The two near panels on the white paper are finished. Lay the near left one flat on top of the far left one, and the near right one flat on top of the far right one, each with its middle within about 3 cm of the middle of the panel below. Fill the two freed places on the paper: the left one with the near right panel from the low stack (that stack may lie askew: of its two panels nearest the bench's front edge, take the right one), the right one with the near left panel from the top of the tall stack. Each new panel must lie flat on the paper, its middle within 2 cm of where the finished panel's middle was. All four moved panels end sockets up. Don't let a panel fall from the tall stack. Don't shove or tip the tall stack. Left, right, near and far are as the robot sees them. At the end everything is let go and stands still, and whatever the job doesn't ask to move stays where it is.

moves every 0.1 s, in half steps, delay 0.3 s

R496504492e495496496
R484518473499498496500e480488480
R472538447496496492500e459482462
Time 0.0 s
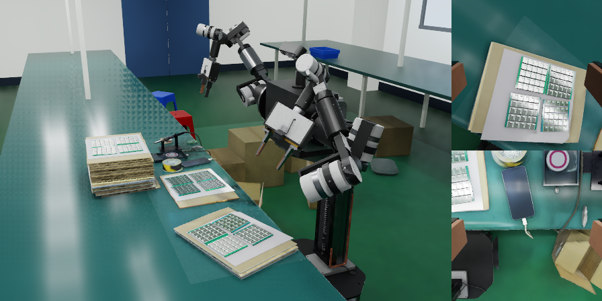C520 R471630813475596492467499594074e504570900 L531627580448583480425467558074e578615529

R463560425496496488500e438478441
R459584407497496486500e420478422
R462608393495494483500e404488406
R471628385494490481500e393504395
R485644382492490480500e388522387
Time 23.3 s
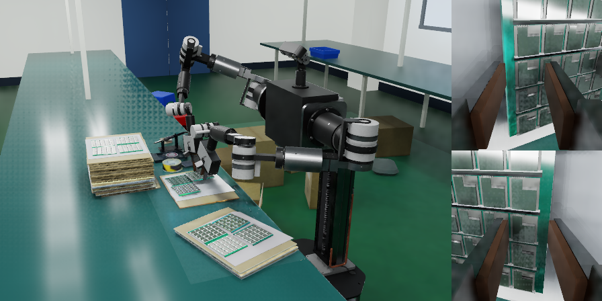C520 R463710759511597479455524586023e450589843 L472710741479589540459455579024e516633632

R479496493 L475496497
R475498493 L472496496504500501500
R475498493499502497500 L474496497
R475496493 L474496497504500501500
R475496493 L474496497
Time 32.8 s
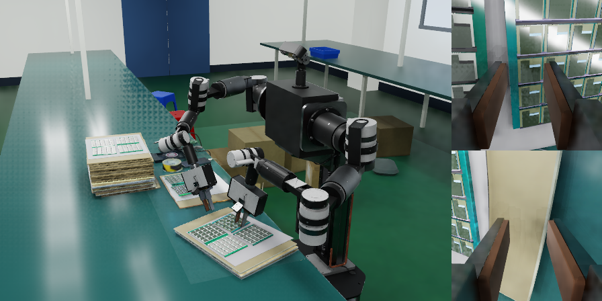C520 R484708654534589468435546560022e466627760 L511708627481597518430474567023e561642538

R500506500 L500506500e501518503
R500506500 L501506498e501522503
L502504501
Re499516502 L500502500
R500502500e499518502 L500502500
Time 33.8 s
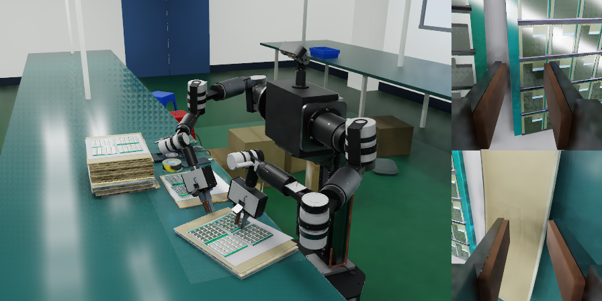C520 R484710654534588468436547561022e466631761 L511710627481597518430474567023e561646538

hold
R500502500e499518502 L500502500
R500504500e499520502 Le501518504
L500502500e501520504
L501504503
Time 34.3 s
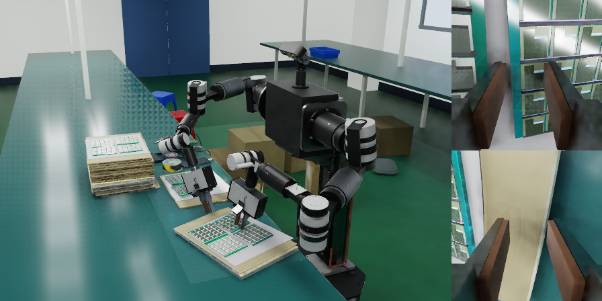C520 R484710654534589468435546560022e466632761 L511711627481597518430474567023e562649539

L500500500
hold
hold
L501498498
L501496496
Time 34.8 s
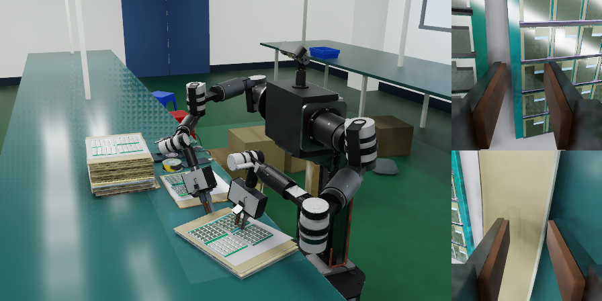C520 R484710654534588468435547560022e466633761 L511711627481597518430474567023e562650539

hold
hold
hold
hold
R500498500 L490500509
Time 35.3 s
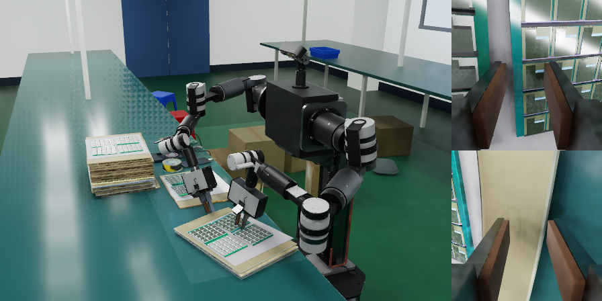C520 R484711654534588468435547560022e466634761 L512710627481597518430474567023e561650540

L483500517
L481500518
R500498500 L479500518
L480500520
R500496500 L480500520e475512521
L488500510e486514514
Re500514500 L490500511
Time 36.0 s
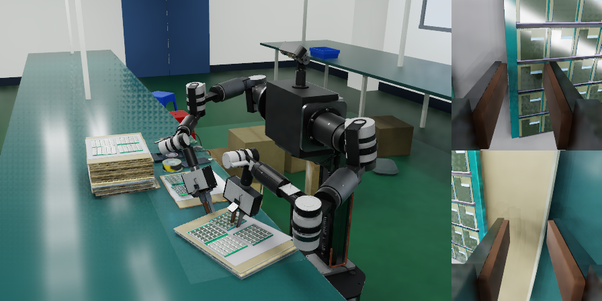C520 R484710654534588468435547560022e466634761 L507710632481597518430474567023e556651543

Re499516502 L486500514
L484500515
L484500514
L487500512
L490500511
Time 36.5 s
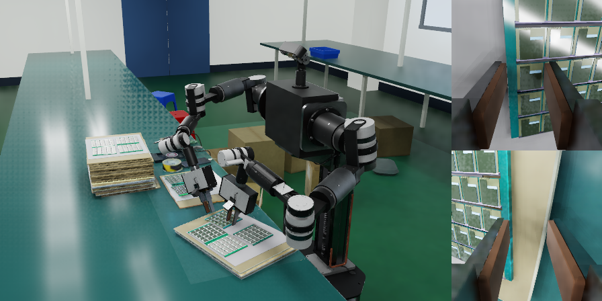C520 R484710654534588468436547561022e466635761 L503710635481597518431474567023e552652546

L490500511
L490500509
L491500507
L491500507e492510510
Re502514501 L494500506e495512509
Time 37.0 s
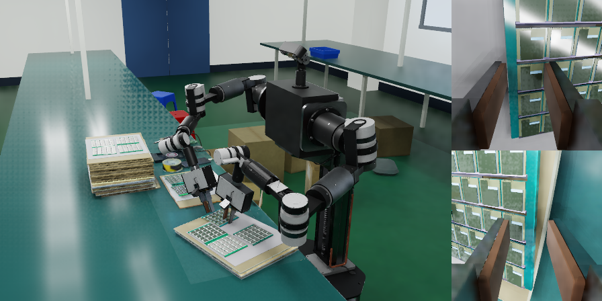C520 R484710654534588468435547560022e465635761 L500710638481597518431474567023e549652549

Re502516501 L496500505
L496500505
R501500498 L497498503
R503500499 L497498503
R503496499 L497496503
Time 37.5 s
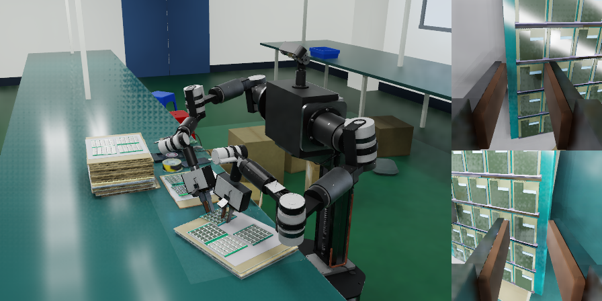C520 R484710654534588468436547561022e465637762 L498710639481597518430474567023e547653551

R503492499 L497494503
R503484497 L497484501
R503476497 L497476501
R503484499 L497484501
R501494498 L497496501
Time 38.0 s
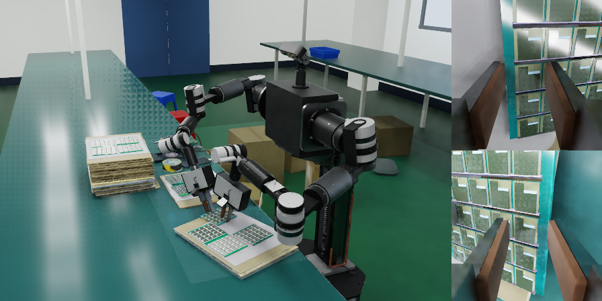C520 R484709654534589468436546561023e466636761 L498709640482597518430475567024e547652552

hold
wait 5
R503498510500502500500 L497498514
R501498522 L496498524
R499498527500504500500 L494498528501502503500
R499498527 L494500528501504503500
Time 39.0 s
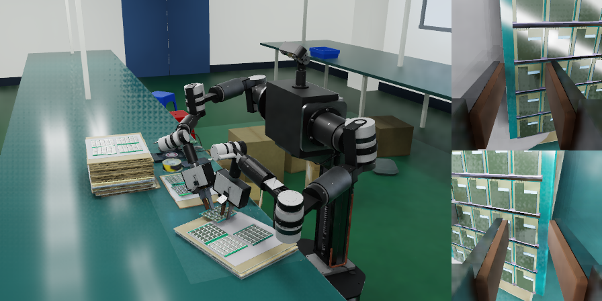C520 R484707655533589468436546561024e464635763 L498707641482597517430475567025e545651553

R499498527 L494500528
R497498525500502500500 L494498528500502500500
R497496525500504500500 L494498528502504501500
R498496523 L495498526
R498496523499502502500 L495500526
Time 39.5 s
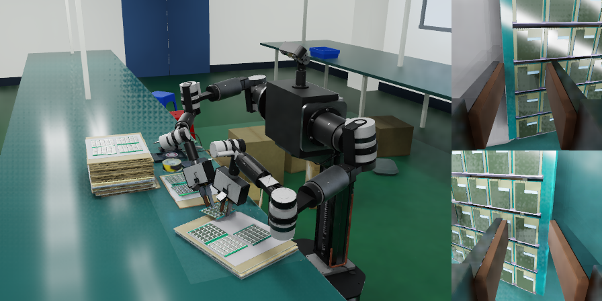C520 R483707662533589468437546563024e459634770 L497707647481597518432474569025e541651557

R497496525 L495500526499502502500
R497496525499504502500e483510530 L494498528501504503500
R497496525e483512530 L494498528
R497496525 L495500526500502500500
R497496525499502502500 L494500528500504500500
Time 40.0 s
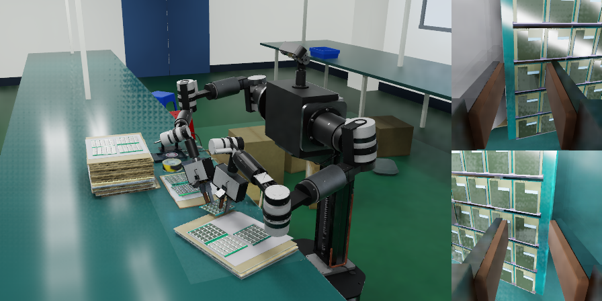C520 R483707670531589468439545566024e454633778 L496707655481596520435473571025e537651563

R496496522499504502500 L496498528
R495494519 L495498526502502501500
R496494522497502501500 L495498526
R496496522497504501500 L495500526501502503500
R496496524 L494500528501504503500
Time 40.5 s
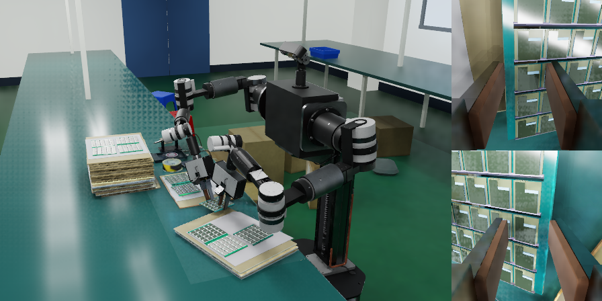C520 R483707676530590468441544567024e450633784 L495707661482596520436473572025e533650567

R496494524499502502500 L494498528
R494494521 L496498528500502500500
R494494521499504502500 L496500528502502501500
R494494521 L494500528502504501500
R495494519 L495500526
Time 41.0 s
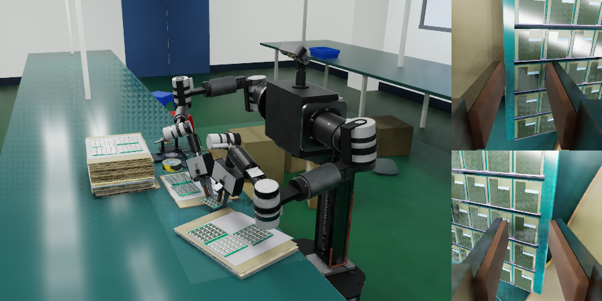C520 R483708684530590467443544569024e447632792 L494707668482596521439472574025e530650572

R495496519497502503500 L495498526
R494496521497504503500 L494498528501502503500
R494494521 L494500528501504503500
R494494521499502502500 L496500528
R494494521499504502500 L496498528502502501500
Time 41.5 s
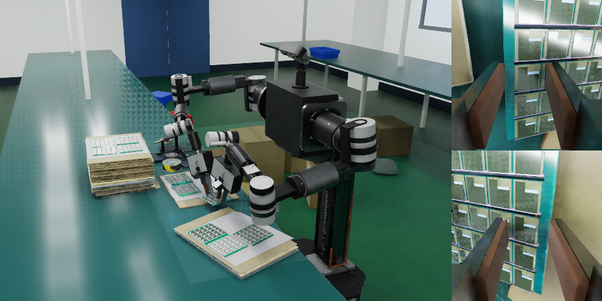C520 R482708692528590467445543571024e445631799 L494707676482596523441471575025e527650579

R494494521 L494498528502504501500
R494494521497502503500 L494500528
R493494519 L495500526
R493494519499502504500 L495500526502502501500
R493494519499504504500 L497498526
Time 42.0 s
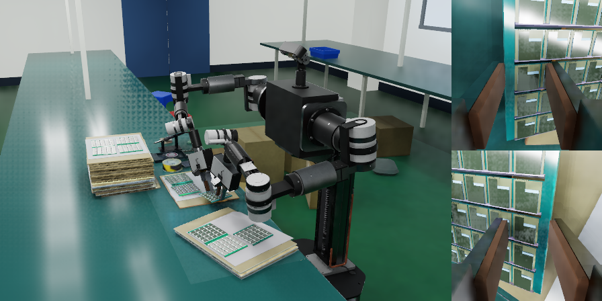C520 R482708699527590467447543573024e443629805 L493707682482595524443470577025e525650584

R493494519 L497498526500504500500
R493494521497502501500 L494500528
R493494521497504501500 L494500528501502503500
R493494521 L496500528501502503500
R493494521499502504500 L496500528502504501500
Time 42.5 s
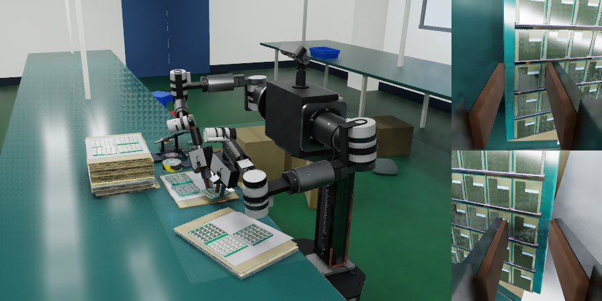C520 R481708707526591467449542575024e442627813 L492707690483595525445470578025e522649590

R493494519e498488523 L497498526
R493494519497502503500 L497500526
R493494519497504503500 L494500528500502500500
R493494519 L494500528502504501500
R493494521499502504500 L496500528
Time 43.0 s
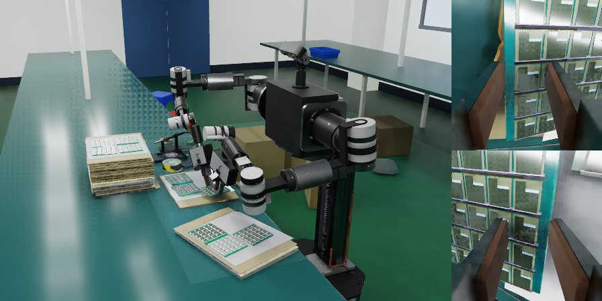C520 R481708713525591466450542576024e441625819 L491707696483595526448469579025e521649595

R493494521 L497500526502502501500
R491496518497502503500 L496500528500504500500
R491496520497504503500 L496500528e492486523
R491494518 L497500526501502503500e493484519
R492496516 L496500524
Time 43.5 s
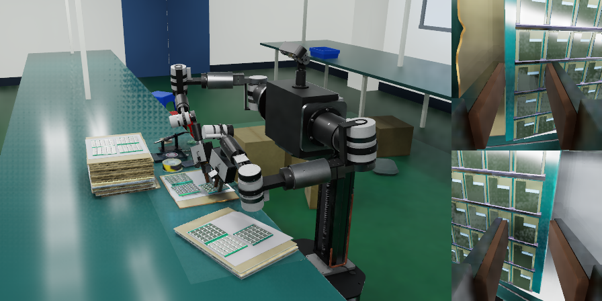C520 R481708721524591466453541578024e441624826 L490707703483595527450468581025e519649601

R491498518499502504500 L495502526502502501500
R493500521 L494504528
R493500521498502506500 L496504528500504500500
R491498518496504505500 L496504528
R491498518 L497504526502502501500
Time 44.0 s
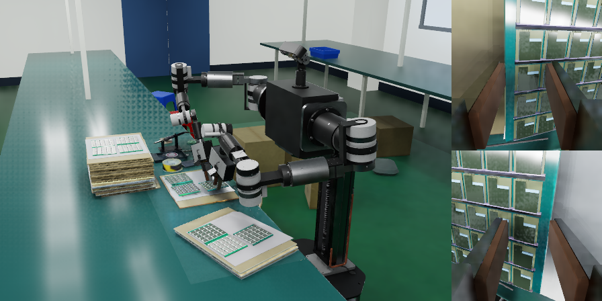C520 R480709729523591466455541580024e441623834 L489708711483594528452467581025e518647608

R491500520499502504500 L497504526502504501500
R492498516 L497504526e497486520
R491500514 L498506523e496486518
R490504509497502503500 L496508518500502500500
R493506508e502494513 L496510516
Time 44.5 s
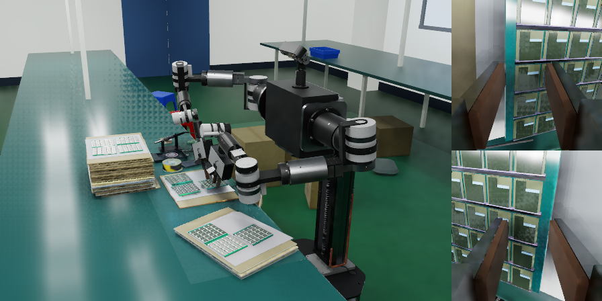C520 R480710736521592466457540581024e442622840 L488709718484594529455467583025e517647614

R493504508e503492510 L498508516
R490500503 L498506512
R493504495 L498508506
R494506494 L499510502e499494496
R494502494 L500506500e498490495
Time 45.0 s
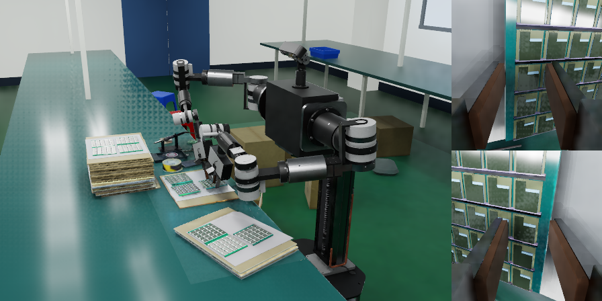C520 R480712740521592466458540582024e442621844 L487712722484594529456467583025e517646617

R493500491 L500504500
R493500491 L499506502
R491498495 L501504496
R490496498 L503500492
R490496498 L502498494
